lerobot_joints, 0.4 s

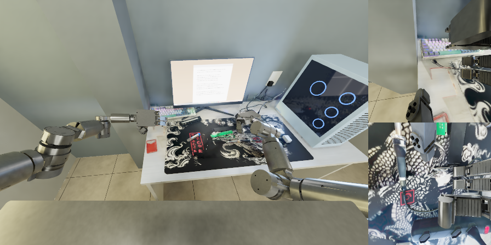R joints -62 111 -73 70 -6 -27 143, 628 -405 32, -18 -4 -98, -88 44 15, 58, tips -59 -58 142, -74 -124 140, -51 -144 139, -6 -90 64. L joints -139 -87 -157 2 -21 -75 -12, 613 197 75, 38 22 -90, 57 -82 4, 94, tips -60 62 142, -80 166 130, -58 193 128, -11 105 32. Torso joints 28. Base. Camera 57 -1 686, 69 -1 -72, 0 -100 1
{"right_j1.pos": -62.2, "right_j2.pos": 111.0, "right_j3.pos": -73.4, "right_j4.pos": 69.9, "right_j5.pos": -6.0, "right_j6.pos": -27.2, "right_j7.pos": 143.0, "right_grip.pos": 47, "right_thumb_x.pos": -59.4, "right_thumb_y.pos": -57.9, "right_thumb_z.pos": 142.0, "right_index_x.pos": -73.8, "right_index_y.pos": -124.0, "right_index_z.pos": 140.5, "right_middle_x.pos": -50.9, "right_middle_y.pos": -144.5, "right_middle_z.pos": 139.4, "right_ring_x.pos": -5.6, "right_ring_y.pos": -89.9, "right_ring_z.pos": 63.7, "left_j1.pos": -138.9, "left_j2.pos": -86.8, "left_j3.pos": -157.4, "left_j4.pos": 2.3, "left_j5.pos": -21.0, "left_j6.pos": -74.7, "left_j7.pos": -11.9, "left_grip.pos": 72, "left_thumb_x.pos": -60.3, "left_thumb_y.pos": 62.5, "left_thumb_z.pos": 141.6, "left_index_x.pos": -79.6, "left_index_y.pos": 166.3, "left_index_z.pos": 130.3, "left_middle_x.pos": -58.1, "left_middle_y.pos": 192.9, "left_middle_z.pos": 128.4, "left_ring_x.pos": -10.9, "left_ring_y.pos": 104.6, "left_ring_z.pos": 32.5, "t1.pos": 27.9, "forward.pos": 0.0, "left.pos": 0.0, "turn_left.pos": 0.0}

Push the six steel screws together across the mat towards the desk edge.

{"right_j1.pos": -62.2, "right_j2.pos": 111.1, "right_j3.pos": -73.6, "right_j4.pos": 69.7, "right_j5.pos": -6.0, "right_j6.pos": -27.2, "right_j7.pos": 143.5, "right_grip.pos": 49, "right_thumb_x.pos": -59.2, "right_thumb_y.pos": -58.4, "right_thumb_z.pos": 141.7, "right_index_x.pos": -73.8, "right_index_y.pos": -124.1, "right_index_z.pos": 140.5, "right_middle_x.pos": -50.7, "right_middle_y.pos": -144.1, "right_middle_z.pos": 139.3, "right_ring_x.pos": -5.6, "right_ring_y.pos": -89.9, "right_ring_z.pos": 63.8, "left_j1.pos": -138.9, "left_j2.pos": -86.8, "left_j3.pos": -157.4, "left_j4.pos": 2.3, "left_j5.pos": -21.0, "left_j6.pos": -74.7, "left_j7.pos": -11.9, "left_grip.pos": 74, "left_thumb_x.pos": -60.2, "left_thumb_y.pos": 63.2, "left_thumb_z.pos": 141.3, "left_index_x.pos": -79.3, "left_index_y.pos": 165.7, "left_index_z.pos": 130.3, "left_middle_x.pos": -58.0, "left_middle_y.pos": 192.8, "left_middle_z.pos": 128.4, "left_ring_x.pos": -11.0, "left_ring_y.pos": 104.6, "left_ring_z.pos": 32.3, "t1.pos": 27.9, "forward.pos": -0.1, "left.pos": -0.1, "turn_left.pos": 0.0}
